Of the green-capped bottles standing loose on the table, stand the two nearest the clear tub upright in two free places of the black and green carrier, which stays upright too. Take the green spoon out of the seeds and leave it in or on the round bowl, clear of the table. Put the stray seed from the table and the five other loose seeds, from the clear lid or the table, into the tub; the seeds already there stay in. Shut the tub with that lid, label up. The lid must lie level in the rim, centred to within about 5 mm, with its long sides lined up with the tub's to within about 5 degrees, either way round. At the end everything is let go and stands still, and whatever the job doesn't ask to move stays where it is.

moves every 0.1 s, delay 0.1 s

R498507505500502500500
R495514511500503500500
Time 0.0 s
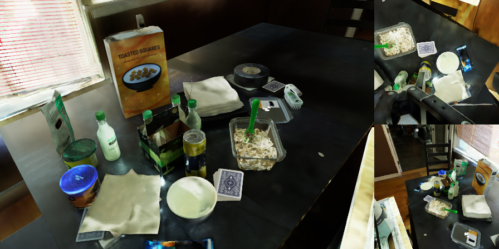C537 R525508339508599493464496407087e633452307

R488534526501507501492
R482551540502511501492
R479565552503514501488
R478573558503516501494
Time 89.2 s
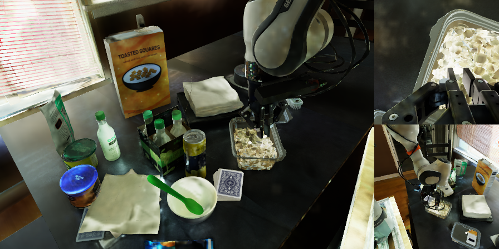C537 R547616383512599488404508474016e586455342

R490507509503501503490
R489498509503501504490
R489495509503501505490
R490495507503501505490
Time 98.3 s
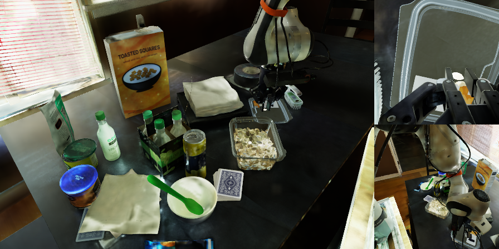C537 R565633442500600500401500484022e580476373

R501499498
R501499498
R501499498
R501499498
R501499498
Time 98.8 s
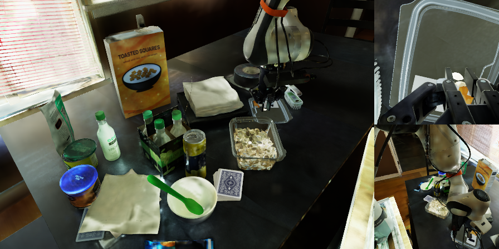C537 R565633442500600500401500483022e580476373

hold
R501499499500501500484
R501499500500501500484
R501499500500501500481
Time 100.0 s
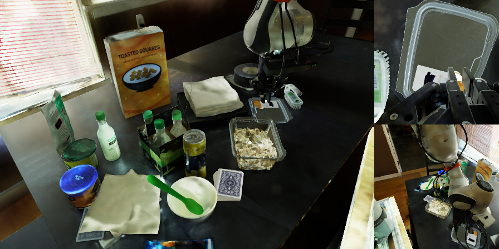C537 R562618438503600498402503478015e582468363

R466458412496480500490
R467469408496480500490
R468474409496479500490
R468475412497479500490
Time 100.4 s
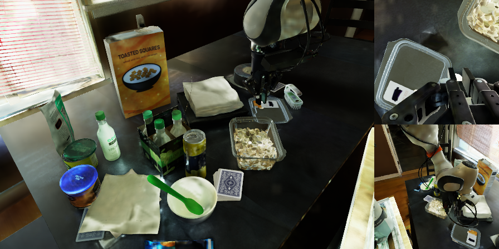C537 R552610417506600495408504461015e586458350

R466475414497479500490
R467491419497480501490
R469507424497481501490
R480526447498487501490
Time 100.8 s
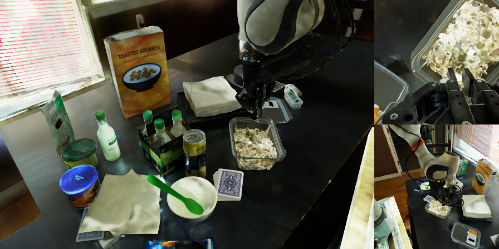C537 R542606392510599492419504442015e589454341

R488540468500493501490
R492540488501497503490
R494535498501499503490
R494523502500500503490
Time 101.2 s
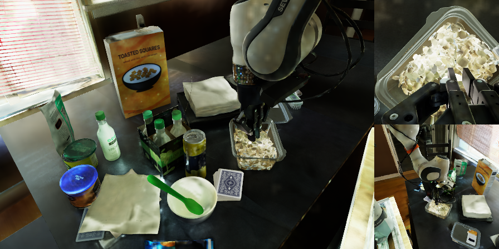C537 R540615380513599491424504435015e584456341

R492511503500499504490
R489503505500499505490
R489499505501499505490
R489499504501499505490
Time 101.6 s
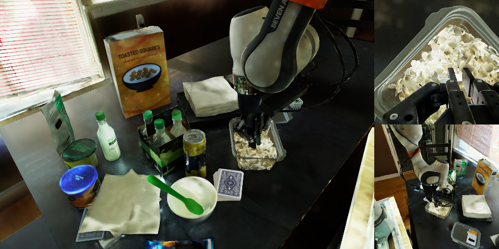C537 R541620380514599491424505436015e579458343

R490499503501499505490
R493500502500499504490
R496500501
hold
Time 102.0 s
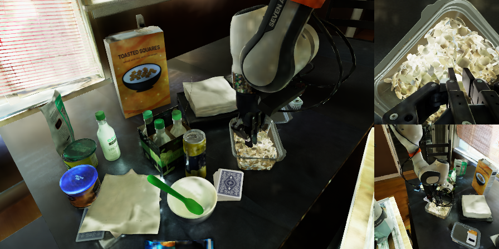C537 R538620381510599492424502435015e580458343

hold
hold
hold
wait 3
R501500500500500499514
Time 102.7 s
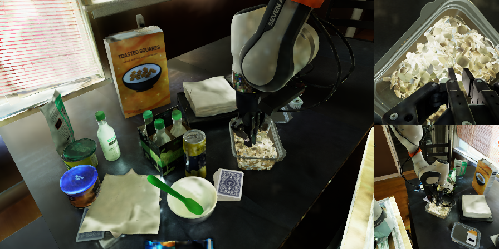C537 R538620381510599492424502435015e580458344

R501500500500500499511
R500499500500500499511
hold
R500491500
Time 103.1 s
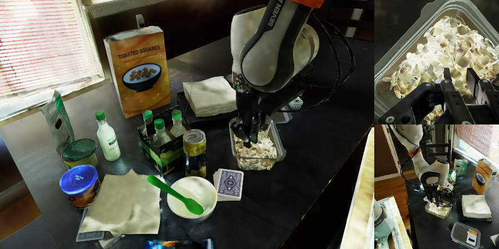C537 R538620381510599491424502435026e580458343

R500483500
R503461506
R506439513
R516439535501493501500
R525446554502487503500
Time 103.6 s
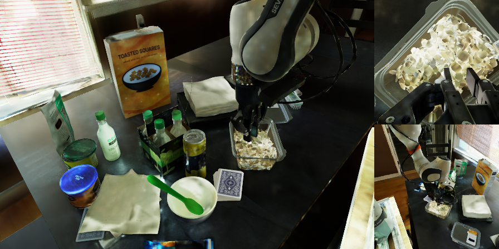C537 R538613384510599492425502434026e584456342

R535470569502482504500
R541491577501480503500
R541506581501479502500
R537514583501478502500
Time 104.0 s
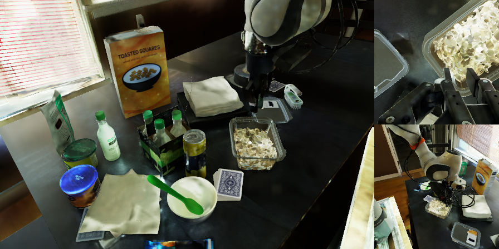C537 R546603403505600495437500423026e593453342

R532520585502478502500
R529523586502478503500
R527532583502479503500
R523541579502479503500
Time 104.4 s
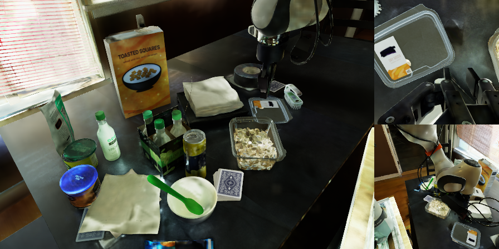C537 R558606426503600498454499411026e590458353

R515550559501485502500
R507557541501491501500
R498549524500496501500
R493539513
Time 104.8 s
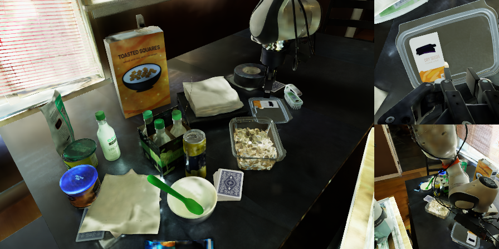C537 R565619442502600499467500406026e587467367

R492522509
R494509508
R496501507
R497498507
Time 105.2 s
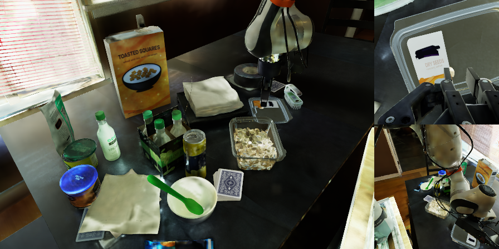C537 R564627444502600499468499405026e584474373

R498499504
R499500502
hold
hold
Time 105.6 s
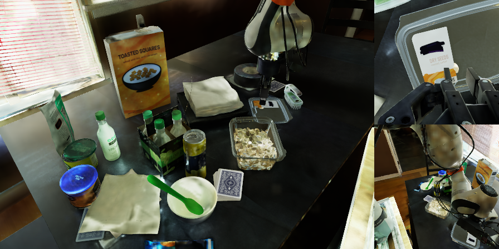C537 R563626445501600499468499405026e584474373

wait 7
R500505500
R500509500
R500512500
R500513500
R500512501
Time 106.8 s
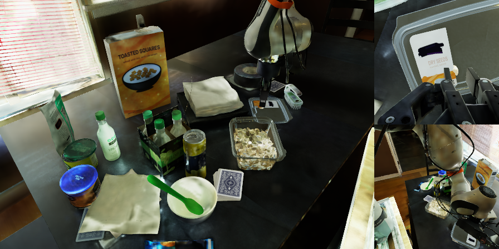C537 R563629445501600499468500405026e584475374

R499509502
R499507503
R499506503
R499505503
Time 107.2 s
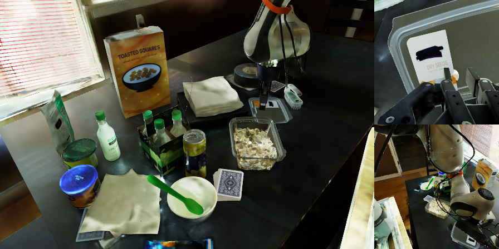C537 R563632445501600499468500405026e583477376

R499505502
R499504502
R499503502
R499502502
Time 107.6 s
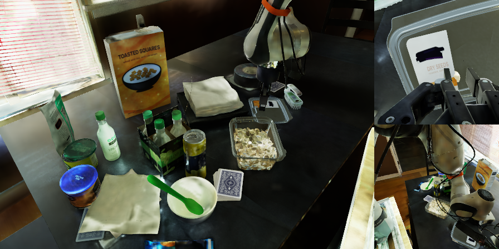C537 R563633445501600499468500405026e583477376

R499502502
R499502502
R499502502
hold
hold
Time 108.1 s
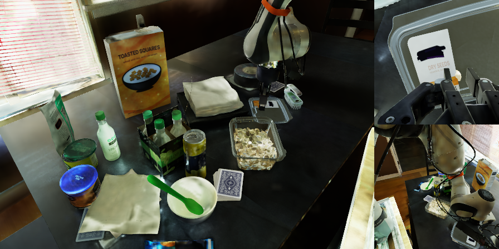C537 R563633445501600499468500405026e583478376

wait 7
R500501499
R500500499
R500500499500500500493
R500500499500500500493
R500500499500500500495
R501500497
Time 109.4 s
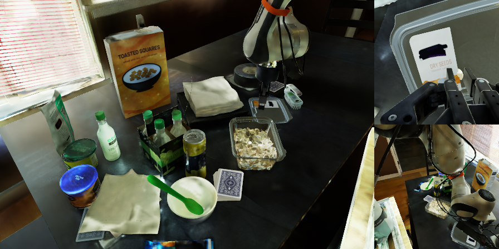C537 R563633446500600500468500405019e583478377

R501500497
R501500497
R501500497
R501500497
R501500497
R501500497
R501500497500500500487
R501500497500500500487
R501500497500500500484
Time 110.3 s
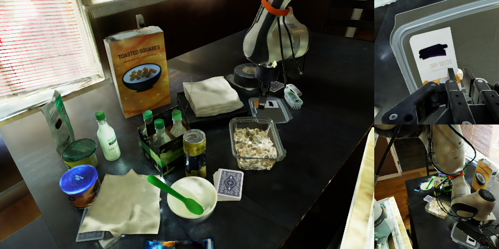C537 R563632446500600500468500405013e583478377

R501500497500500500491
R501492497500500500491
R501484497499500500491
R498462491
R496441486
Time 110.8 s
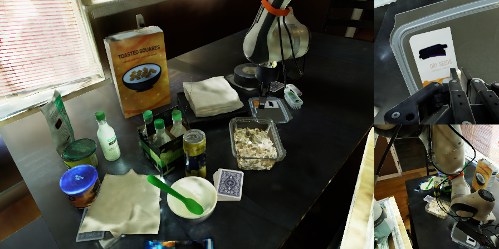C537 R563632445500600500468500405010e583476375

R487428467499505498491
R481422450499510496491
R475433431498514495491
R472446418498515495491
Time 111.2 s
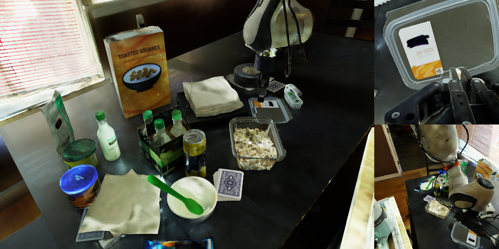C537 R557617436502600498463499407010e585467364

R473458413497516495491
R475464414498517494491
R477467417498518494491
R476468419498518495491
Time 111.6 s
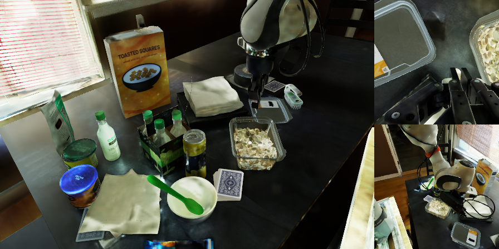C537 R546610410506600494449498414010e586458350

R478484426499517495491
R479500432499516496491
R487519453500512496491
R493532474501508498491
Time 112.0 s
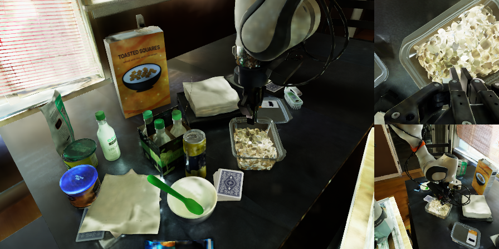C537 R539611388509599491438498421010e586456343

R496531493502506499491
R497527503502504500491
R496515507501503500491
R493504508
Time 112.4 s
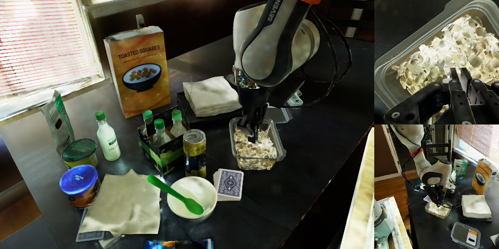C537 R541620384510599491436499423010e580458344

R491496509
R490493510
R491492509
R493493507
